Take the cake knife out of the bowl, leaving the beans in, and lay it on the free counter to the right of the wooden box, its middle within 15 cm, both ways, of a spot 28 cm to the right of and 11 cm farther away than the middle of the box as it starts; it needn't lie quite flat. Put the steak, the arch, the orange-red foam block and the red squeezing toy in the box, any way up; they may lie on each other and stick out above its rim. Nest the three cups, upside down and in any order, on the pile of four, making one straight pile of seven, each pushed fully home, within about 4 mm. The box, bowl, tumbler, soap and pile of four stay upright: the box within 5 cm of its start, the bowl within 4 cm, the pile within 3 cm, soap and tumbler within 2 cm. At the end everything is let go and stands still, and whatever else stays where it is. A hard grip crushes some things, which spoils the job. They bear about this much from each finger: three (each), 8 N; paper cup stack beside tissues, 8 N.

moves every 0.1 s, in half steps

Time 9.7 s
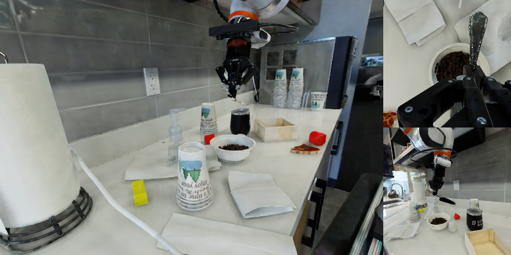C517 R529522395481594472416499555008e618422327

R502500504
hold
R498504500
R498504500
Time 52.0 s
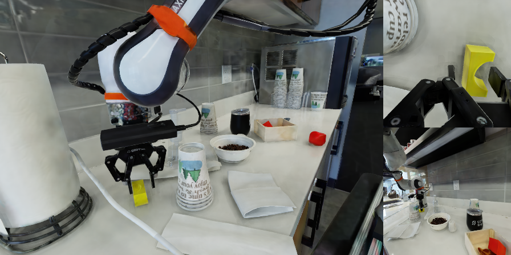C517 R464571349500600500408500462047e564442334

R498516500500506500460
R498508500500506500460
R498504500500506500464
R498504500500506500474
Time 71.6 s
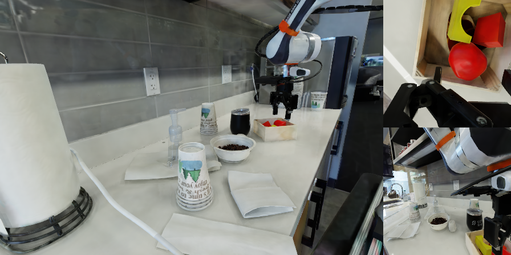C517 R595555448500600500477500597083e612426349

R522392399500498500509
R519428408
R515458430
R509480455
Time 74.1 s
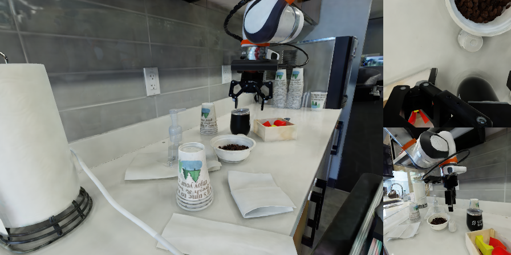C517 R546541417495600506404493528088e613422328

R306488353521360506500e515500488
R318486336521360508500e517500490
R335486322521362508500e517500494
R354484316521366510500e520500496
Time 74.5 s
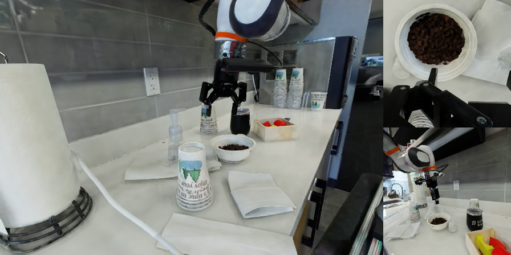C517 R518539390487599508411492456088e615422326

R374484314521372510500e520500500
R397486320519382510500e519500504
R416486332517392510500e517500506
R436488350517404510500e515500509
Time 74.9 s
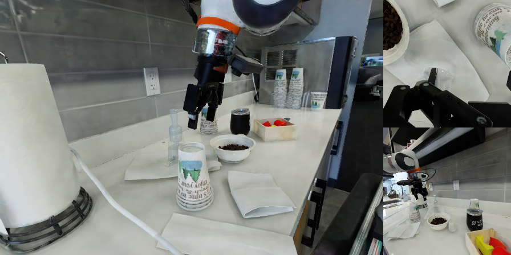C517 R502537361479598506453495412088e617422325

R451490374515420511500e511500509
R464492403511438511500e509500509
R476494440509458509500e507500507
R485496473505476508500e503500508
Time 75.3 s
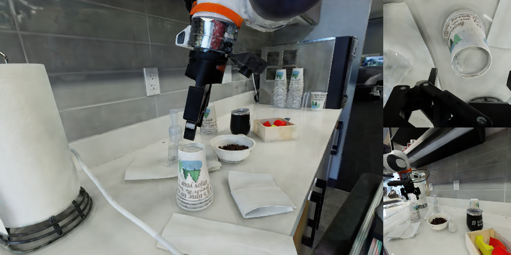C517 R497536345475597503482499402088e618422326

R489496493505488506500
R490498501503494506500
R490498503503496506500
R490498503503496506500
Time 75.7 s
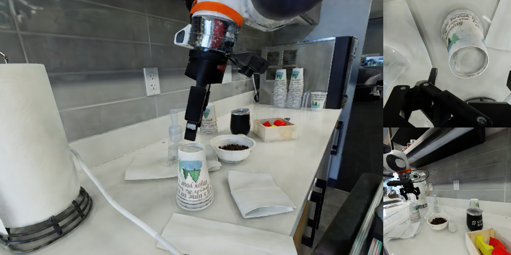C517 R497536345475597503485500401088e618422326

R490498503501498506500
R492500501
R496500500
hold
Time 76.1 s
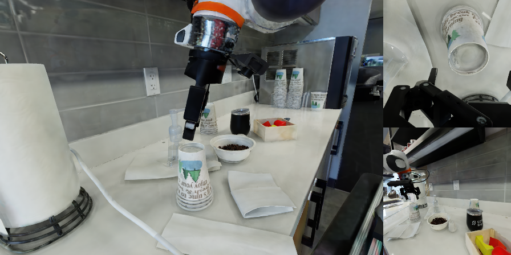C517 R496536345473596503486499401088e619422326

hold
hold
hold
R500524500502500500490
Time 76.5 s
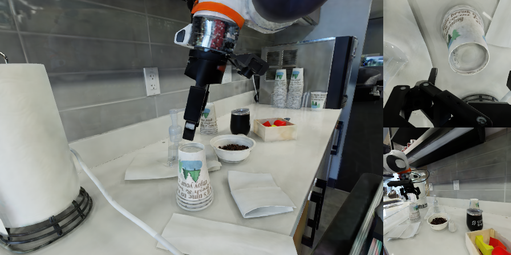C517 R496536345472596503486500401087e618422326

R502544498500500500490
R502546498500500498492
R498552498
R494550499
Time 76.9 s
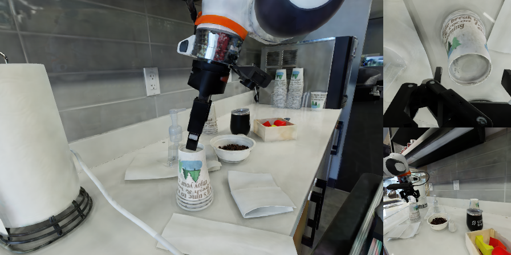C517 R497541344472596504487500401077e616422327

R492550501
R492542501
R492536501500502500488
R492530501500502500488
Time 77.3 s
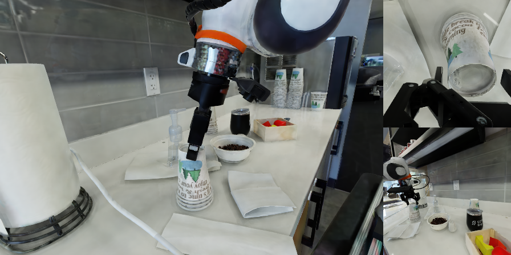C517 R497546344472596504487500401076e612422327

R492528501500502500490
R494528501
R494524501
R494524501
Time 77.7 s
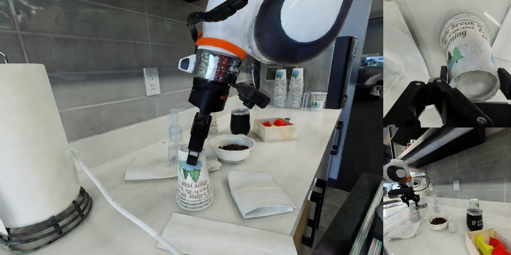C517 R497549344472596504487500401065e610423328

R494524501
R494522501
R494518501
R494512501
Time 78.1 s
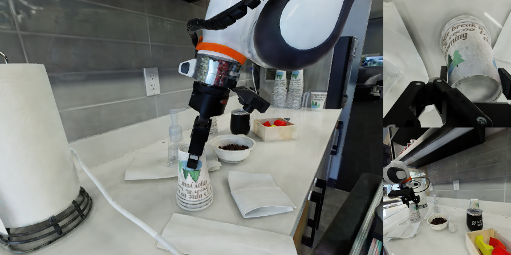C517 R497551344472596504487500401065e608423328

R494510501
R494508501
R494508501
R494506501
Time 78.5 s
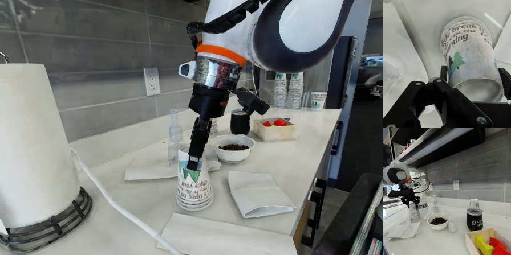C517 R497552344472596504487500401065e608423328

R494502501
R494500501
R494500501
hold
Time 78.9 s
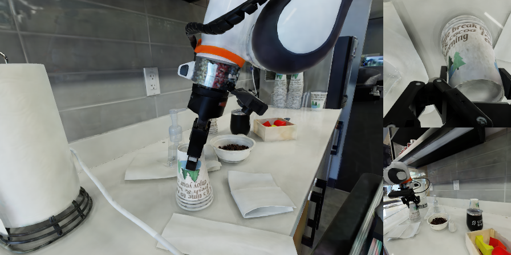C517 R496552345472596504486500401066e607423328

hold
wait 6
R504504500
R504506500
R502506500
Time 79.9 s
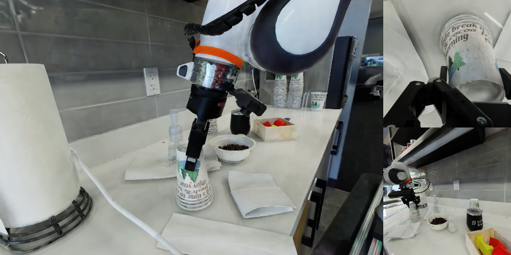C517 R496552345472596504486500401066e607423328

R502506500
R502506500
R502504500
R502492500
R502478500
R502452500
R502426500
R504386500
R508356499
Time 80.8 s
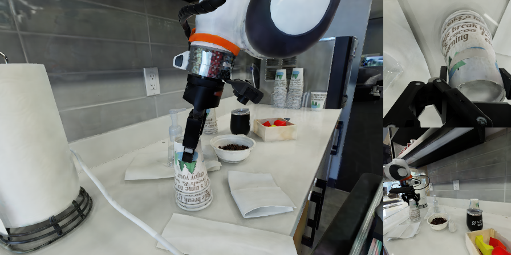C517 R495545345474596504486500401066e611423328

R510336499
R514326499
R503352508
R490382517
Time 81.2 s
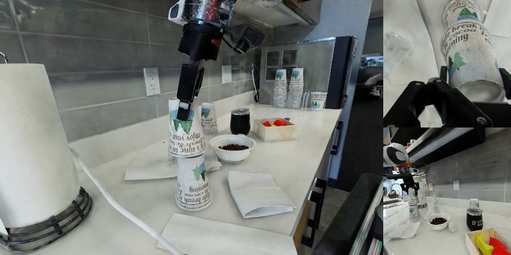C517 R494523345472596504486500401066e622423326

R473430529
R458466539
R448488546
R441496548498494496500
